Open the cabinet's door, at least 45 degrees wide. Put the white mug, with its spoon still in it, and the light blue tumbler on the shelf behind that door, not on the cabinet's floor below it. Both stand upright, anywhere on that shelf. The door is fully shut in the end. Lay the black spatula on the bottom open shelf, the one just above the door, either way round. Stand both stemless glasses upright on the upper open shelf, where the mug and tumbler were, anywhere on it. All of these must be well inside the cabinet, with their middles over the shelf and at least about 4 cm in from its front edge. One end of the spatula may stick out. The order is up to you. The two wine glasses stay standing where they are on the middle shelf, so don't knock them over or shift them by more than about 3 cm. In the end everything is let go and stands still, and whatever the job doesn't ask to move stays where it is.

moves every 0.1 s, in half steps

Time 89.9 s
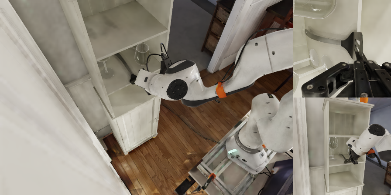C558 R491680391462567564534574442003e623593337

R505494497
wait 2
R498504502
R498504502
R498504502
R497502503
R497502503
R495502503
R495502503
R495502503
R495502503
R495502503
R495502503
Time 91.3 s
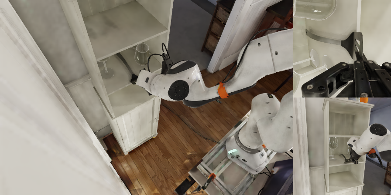C558 R492680391462567564533575442003e624592337

R495500503
R495500503
R495498503
R498498502
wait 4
R510494482
R521488464
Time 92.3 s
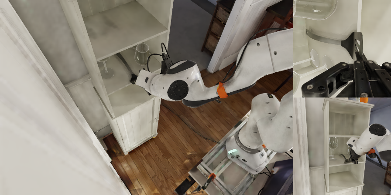C558 R492680391462567564533575442003e624593336

R535480438
R552474418
R566470409
R578470403497500497497
R582470404495502497497
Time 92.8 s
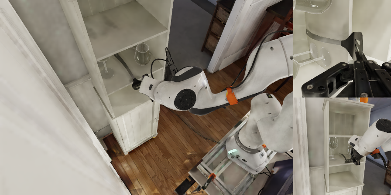C558 R496676379461566564533575443003e631592335

R586472405495502495497
R586474405495500493497
R585476407494498492497
R583478408494498492497
R584478411494498492497
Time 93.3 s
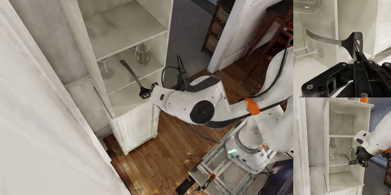C558 R505670362462568563533573440003e643594334

R584478411494498490497
R582478410494498490497
R582478410494498490497
R582478412494498490497e570522500
R581480414494496490497e566522499
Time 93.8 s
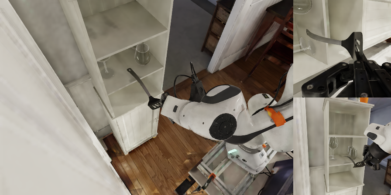C558 R515665346464571560534570437003e653596335

R581480416494496490497
R581480416494496490497
R579482418494498490497
R577510425489496487497
R573538435483496484497
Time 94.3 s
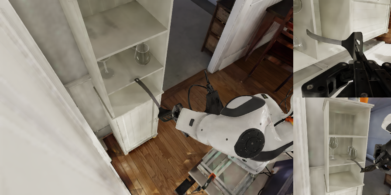C558 R525663331466575556537566434003e659598335

R559542456485498484497
R542562489487498485497
R527576516487498487497
R518590531485496486497
R503596542486494489497
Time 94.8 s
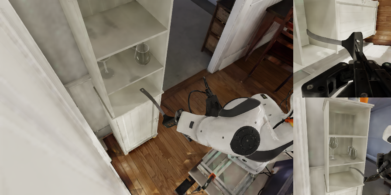C558 R528673330471581550540558429003e659598337

R493594548490494491497
R485588554495494495497
R478582561501494496497
R473580564504496499497
R471576563506496499497
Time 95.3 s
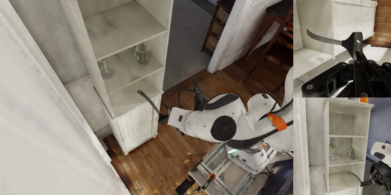C558 R524687341471583548542556429003e653596336

R469576563506498501497
R469576563506498501497
R469576563506498501497
R469576563506498501497
R469576563505500503497
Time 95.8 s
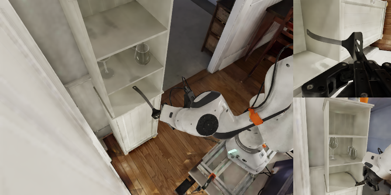C558 R517700354469579552541561432003e641593333

R467576562
R465574562503500503497
R461570563505500503497
R457570564505500503497
R455570561505500503497
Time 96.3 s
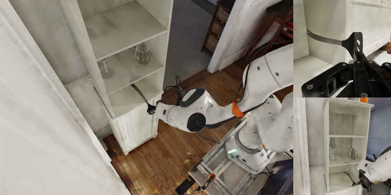C558 R512712366467576556539565435003e626592333

R453572563505500503497
R453572563
R453574563503500503497
R453572563505500503497
R453572561505498503497
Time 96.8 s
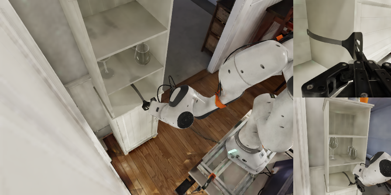C558 R505724379465572560538569438003e608595337

R451572561505498505497
R451572561
R454570559503500505497
R463552543
R467544537
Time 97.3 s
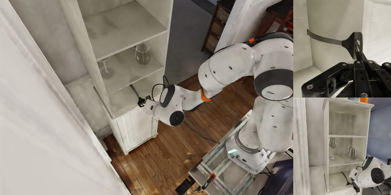C558 R498735390464569563536572441003e593601342

R469536530500498502497
R470530530
R475526527500498502497
R481520520
R487520513
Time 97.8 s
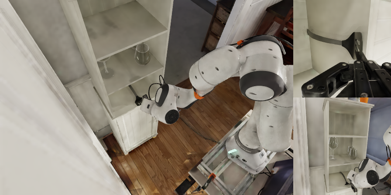C558 R494740396463568563535573442003e586606344

R490518506
R491518504
R493514503e493508515
R496516501e493508515
R496516499
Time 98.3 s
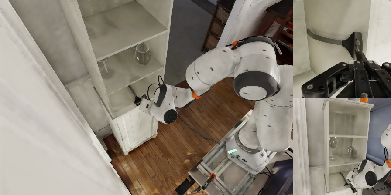C558 R493744397463568563536573442003e583608346

R497516497
R495510493
R496508491
R498504491
R500504492
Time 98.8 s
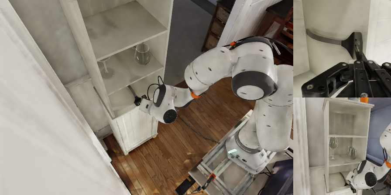C558 R493745398463568563535573442003e582608347

R500504492
R500502492
R500502492
R501502494
R501502496
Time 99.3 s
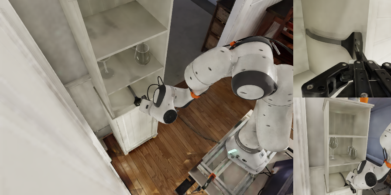C558 R492745397462568563535573442003e582609347

hold
hold
R503502497502500500527
R503502497502500500527
R502502498502500500525
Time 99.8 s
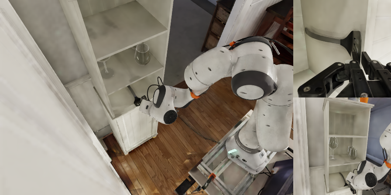C558 R492746396462569562536573442018e582609347

R505498503502502500516
R505496505502502500507
R503494505
R503496503
R503496503
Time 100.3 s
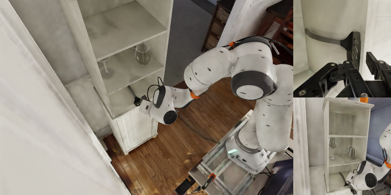C558 R492746397462568563535573442030e582608347

R504496501
R502496500
R502496500
R502496500
R511480486
R519464472
R534432452508494494500
R543402438515488487500
R546390443525482479508
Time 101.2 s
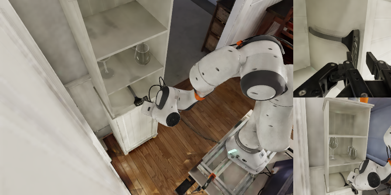C558 R495739392462567564539574446031e588604344

R545388455531476472508
R542398471536474469509
R539408480537472465500
R534416485537472465507
R530420486537472465505
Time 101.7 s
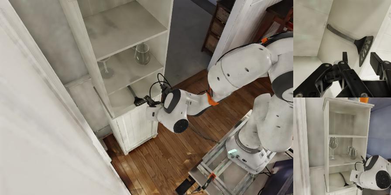C558 R501722388462558572559575471045e602597338

R528420486537472465508
R528418484535472465505
R528418484535472465507
R526416483537472465500
R525416487537474465507
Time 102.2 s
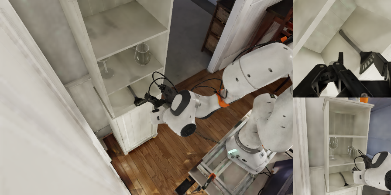C558 R504708387459548578576565499056e613594335

R525418489537474465505
R522418495537476463508
R518416500537476463505
R514414511540478462508
R510414521540480462505
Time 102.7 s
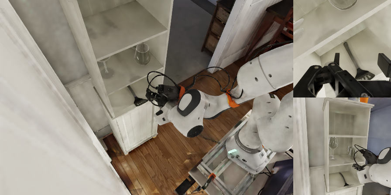C558 R507694388458538582586545524068e624592332

R502412537542486462509
R494414552543490463506
R486424569540496468510
R476434579535502471506
R469444583531504474500
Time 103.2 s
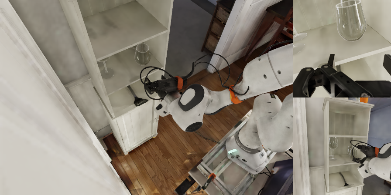C558 R508679398461524589592520535082e628592332

R468464560521504482500
R462476557518504484505
R463484553516506485505
R463484555516506485500
R464488551513506487500
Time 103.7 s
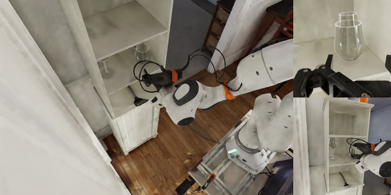C558 R506673407466515593594509533087e623592333

R465490545511504488500
R468494540509502490500
R470496534506502491500
R472496531506502491500
R473496529504502491500
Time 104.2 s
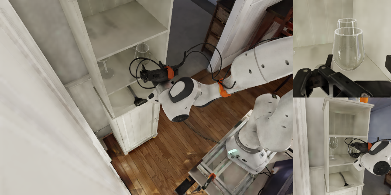C558 R504671413469512594595504531087e619593334

R473496529504502491500
R475496527504502491500
R476498523504502493500
R478502517503500495500
R478504514
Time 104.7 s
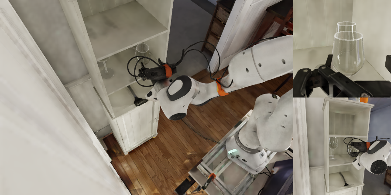C558 R503670415470510595595502530087e617593335

R479506512
R481506512
R481504512
R483504511
R486504507
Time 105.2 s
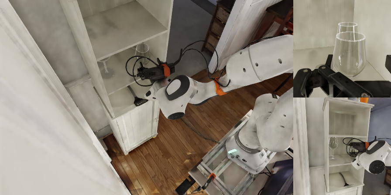C558 R502670416470510595595501530087e616593335

R491504504
R496504501
hold
hold
hold
hold
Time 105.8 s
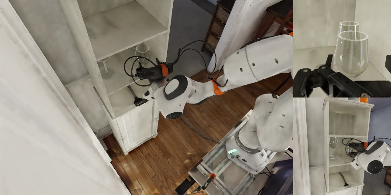C558 R501671417470510595595500530087e614594336

R503498497
R503498497
R503496497
R504496499
R504496499
R504496499
R504498499
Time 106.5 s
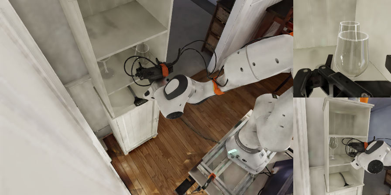C558 R500670417470510595595500530087e614593336

R504500499
R504500499
R504502499
R504502499
R498504516495496497500
R492504535489492495500
R484500560489490495500
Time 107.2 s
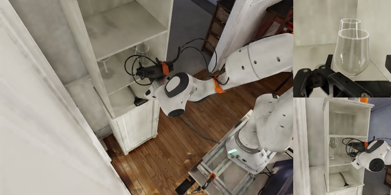C558 R501671419468514594595499533087e615593336

R476494577488490497500
R467494581494494499500
R463496573
R461502553
R458510542
